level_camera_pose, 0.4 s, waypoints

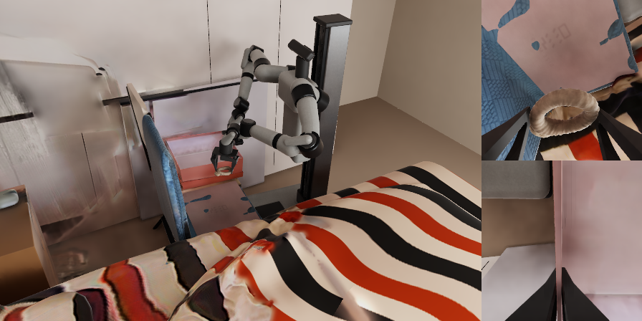R -45 1227 1922, -3 100 0, -93 -3 -35, 3. L -72 1075 1500, -8 99 -11, 98 6 -18, 66. Camera 1320, 0 56 83, 100 0 0
R489807731497600500407497465003 L482769625492599489598506482066

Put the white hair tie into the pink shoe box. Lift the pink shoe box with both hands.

R489807730498600499407498464000 L466774658485599498591513460030
